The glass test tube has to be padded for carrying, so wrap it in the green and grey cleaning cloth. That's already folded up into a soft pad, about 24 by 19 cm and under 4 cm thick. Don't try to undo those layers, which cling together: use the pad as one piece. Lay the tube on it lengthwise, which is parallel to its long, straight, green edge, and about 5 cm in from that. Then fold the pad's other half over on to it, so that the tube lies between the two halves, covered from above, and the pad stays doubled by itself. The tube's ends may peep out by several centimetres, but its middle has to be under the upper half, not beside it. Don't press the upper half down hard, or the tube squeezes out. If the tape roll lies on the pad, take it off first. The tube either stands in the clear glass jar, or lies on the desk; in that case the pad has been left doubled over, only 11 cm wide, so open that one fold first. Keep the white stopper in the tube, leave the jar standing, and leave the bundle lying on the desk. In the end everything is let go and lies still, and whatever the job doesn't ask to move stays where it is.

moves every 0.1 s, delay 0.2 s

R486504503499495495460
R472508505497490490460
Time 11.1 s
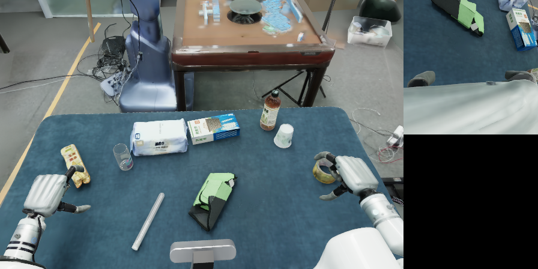C549 R586670355445577531501463593103e617592284 L409672347535579551475455586094e375609268

R473506504497492493470
R475507504497492493485
R470510505497490490495
R473507504497492493500
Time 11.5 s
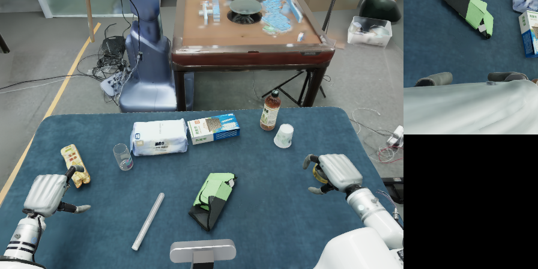C549 R577673356452584524487467593051e616591287 L409672347535579551475455586094e375609268

R473506504497492494500
R469508506497490490500
R473506505497492493500
R472506504497492494500
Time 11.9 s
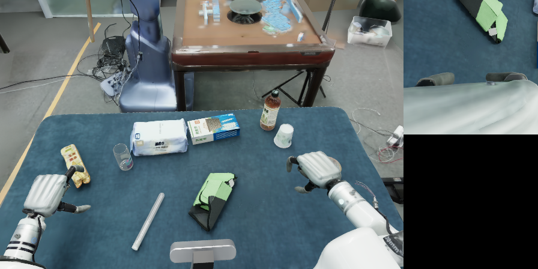C549 R564677358464592514468474591048e613590295 L409672347535579551475455586094e375609268

R469509505497490490500
R471506504497491493500
R471506504497492494500
R469509506497490490500
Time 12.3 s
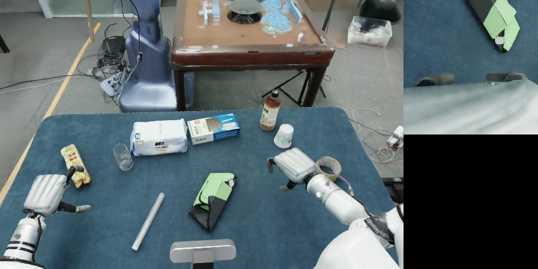C549 R553680360473596506455482587048e608589303 L409672347535579551475455586094e375609268

R471506504497491493500
R471506504497492493500
R468509504496490490500
R470506502497491494500
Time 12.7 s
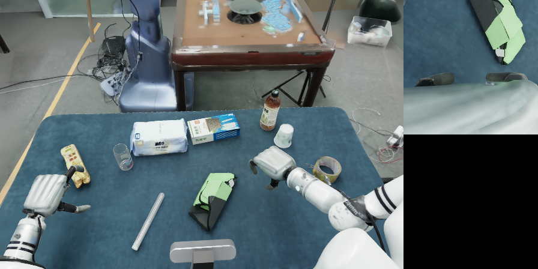C549 R543683362487599501443492582048e601588312 L409672347535579551475455586094e375609268

R472506504497491493500
R470510506497490489500
R473507504498491492500
R474508503497492492500
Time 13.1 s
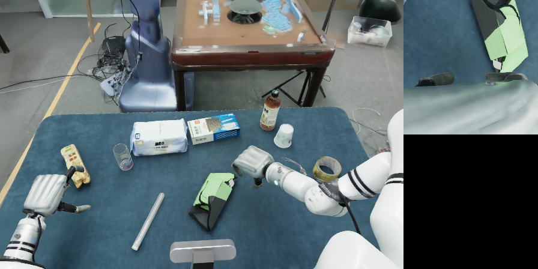C549 R530686364501600496431504573048e589586321 L409672347535579551475455586094e375609268

R471510506497490489500
R472506503497491492500
R475507503497492492500
R472511506497490489500
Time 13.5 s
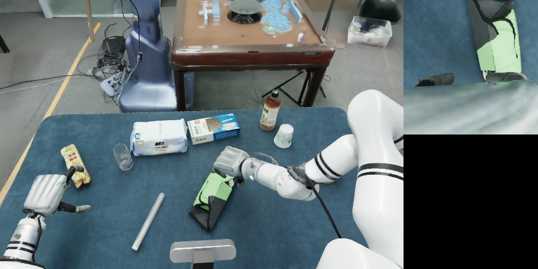C549 R519689365513599493424515563047e574583328 L409672347535579551475455586094e375609268

R474508504498491492500
R477511504497492492500
R478515505497492490500
R477513504498491492500
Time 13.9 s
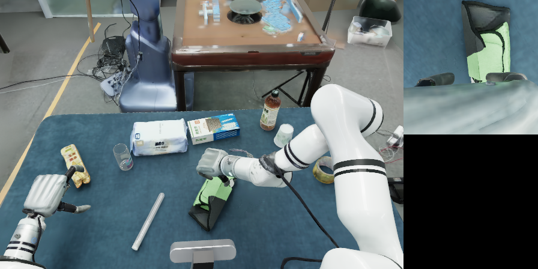C549 R510694367527596492420527553047e559580330 L409672347535579551475455586094e375609268

R488507502499495496500
R494509502499497496500
R494512503499496496500
R494512501499496496500
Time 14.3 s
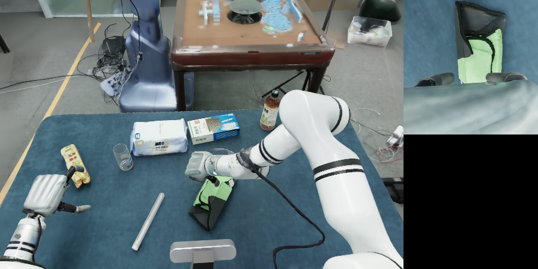C549 R503698368536593493418535546047e547582331 L409672347535579551475455586094e375609268

R496509502499497496500
R496507502499497497500
R496507502499498498500
R497507501499498498500
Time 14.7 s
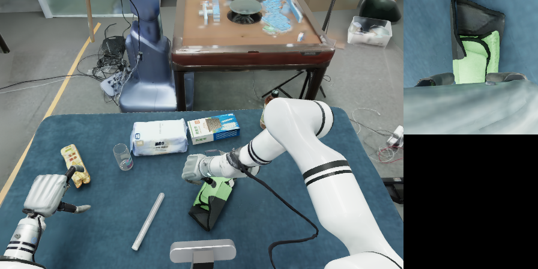C549 R501702368540591493418539541047e542584330 L409672347535579551475455586094e375609268

R497507501500498498500
R497506501500498498500
R498504501
hold
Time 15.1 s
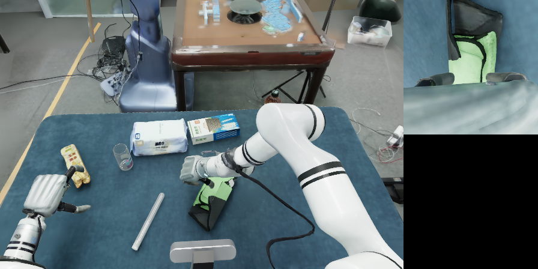C549 R499704369543590493418542539047e540586330 L409672347535579551475455586094e375609268

hold
hold
hold
hold
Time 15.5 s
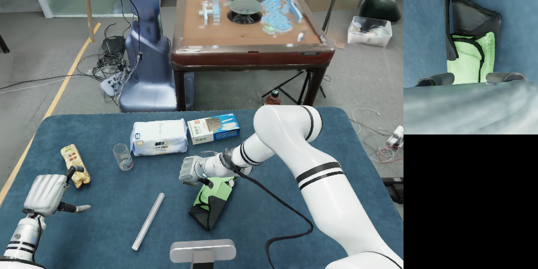C549 R499705369543590494418542539047e539588330 L409672347535579551475455586094e375609268

hold
R501507499
R503515498
R504519497
R502518498
R500510500500500500495
R500503499500500500495
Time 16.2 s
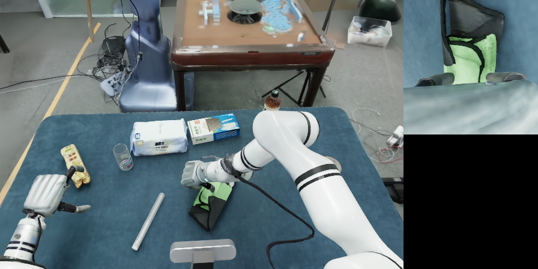C549 R501710368544590494418542539047e539591331 L409672347535579551475455586094e375609268

R500500500500500500493
R500500500500500500493
R500500500500500500493
R500500500500500500493
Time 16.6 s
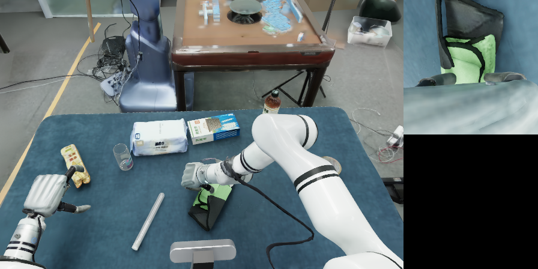C549 R500712368544590494418542539038e539593331 L409672347535579551475455586094e375609268

R500500500500500500493
R500500500500500500493
R500500500500500500493
R500500500500500500493
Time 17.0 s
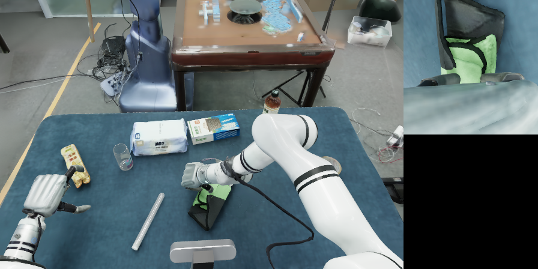C549 R501712368544590494418542539026e539593331 L409672347535579551475455586094e375609268

R500500500500500500493
R500500500500500500493
R500500500500500500495
R500500500500500500495
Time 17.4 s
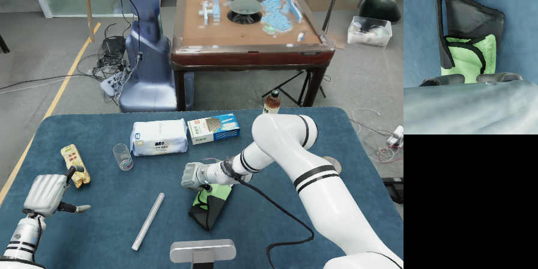C549 R501712368544590494418542539013e539593331 L409672347535579551475455586094e375609268

R500500500500500500495
hold
hold
hold
